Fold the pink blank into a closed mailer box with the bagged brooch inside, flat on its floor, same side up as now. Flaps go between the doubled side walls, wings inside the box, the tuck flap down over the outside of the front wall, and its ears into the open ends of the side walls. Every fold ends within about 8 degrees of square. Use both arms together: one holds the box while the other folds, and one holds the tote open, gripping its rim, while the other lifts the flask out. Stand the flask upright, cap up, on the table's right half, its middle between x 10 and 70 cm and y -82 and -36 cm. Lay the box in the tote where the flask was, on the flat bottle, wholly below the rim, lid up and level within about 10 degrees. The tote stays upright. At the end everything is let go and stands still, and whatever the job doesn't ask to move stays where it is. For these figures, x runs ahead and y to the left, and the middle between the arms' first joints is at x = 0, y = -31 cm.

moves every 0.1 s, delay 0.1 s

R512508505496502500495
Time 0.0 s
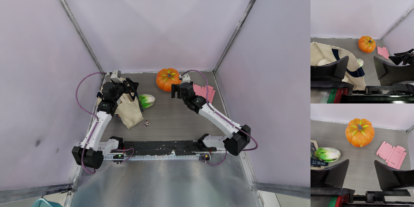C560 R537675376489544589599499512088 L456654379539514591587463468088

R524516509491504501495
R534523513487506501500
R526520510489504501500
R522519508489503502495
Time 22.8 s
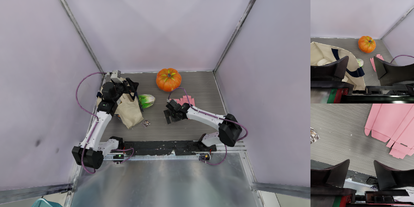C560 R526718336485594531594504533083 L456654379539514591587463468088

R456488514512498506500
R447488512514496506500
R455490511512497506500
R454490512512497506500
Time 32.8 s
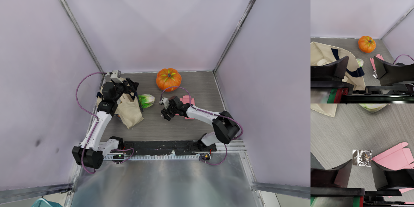C560 R516721350446579530554505584064 L456654379539514591587463468088

R527483515506480505490
R522483514507483505490
R520482513507482505490
R519481514508480505490
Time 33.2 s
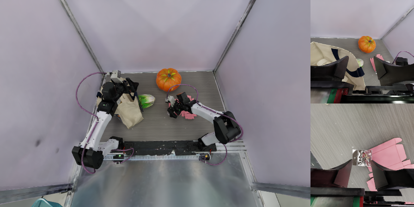C560 R527722354443579523545507589064 L456654379539514591587463468088

R525481519508479506490
R519480521508483505490
R518481521508481505490
R519482519508480505490
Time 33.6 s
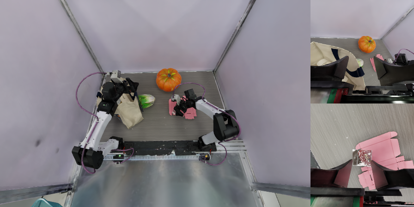C560 R538722357440578517536508593064 L456654379539514591587463468088

R526483523508479506490
R521484520508483505490
R520485518508482505490
R521487517508481505490
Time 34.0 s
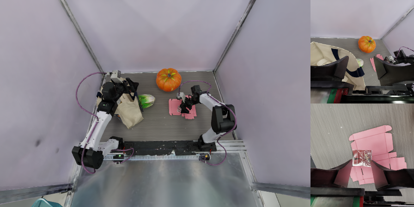C560 R548722363437577510525508596064 L456654379539514591587463468088

R526487520507481505490
R523488519507484505490
R517489514507485505490
R511488511507485505490
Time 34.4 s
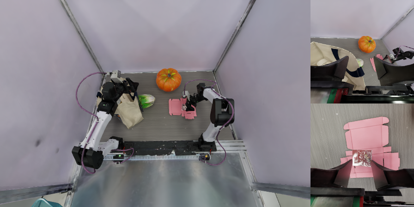C560 R558724368436576503514508599064 L456654379539514591587463468088

R510488512507487505490
R510489513507490504490
R508488512506491504490
R504487511506492504490
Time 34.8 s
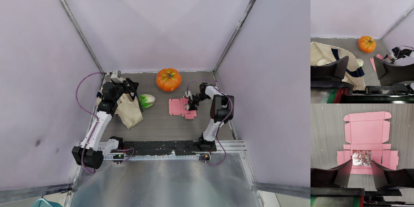C560 R563725369435576498505507600064 L456654379539514591587463468088

R503487512506493504490
R503488511505494504490
R504488511505495503490
R504488511505495503490
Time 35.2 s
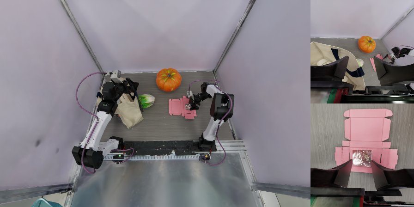C560 R565726370434575495500507600064 L457654379539514591587463468088

R502487510505496503490
R500486509505496503490
R498486508505497502490
R497486508505497502490
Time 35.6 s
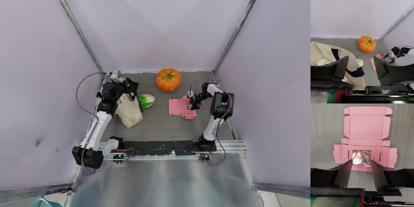C560 R567726371434575494498506600064 L457654379539514591587463468088

R497486508505498502490
R497486508505498502490
R497488507504498502490
R496490504503499502490
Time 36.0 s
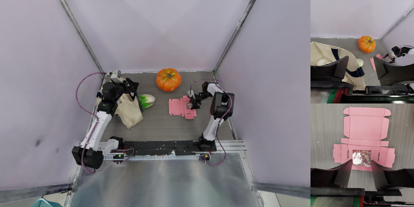C560 R567725372434575495497504600064 L457654379539514591587463468088

R497493502
R497496500
R498497500
R499497501
